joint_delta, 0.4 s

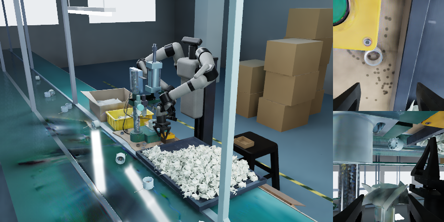R joints -64 28 -116 -127 -118 24 -82, 301 72 149, 85 24 -48, -27 96 -1, 41. L joints -66 53 -81 -95 -45 -42 -56, 378 206 73, -1 11 -99, -7 99 11, 54. Camera 1281 1545 823, -54 -77 -34, -82 57 0

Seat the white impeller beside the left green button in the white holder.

R474566497494510513559495 L500500500500500500500501
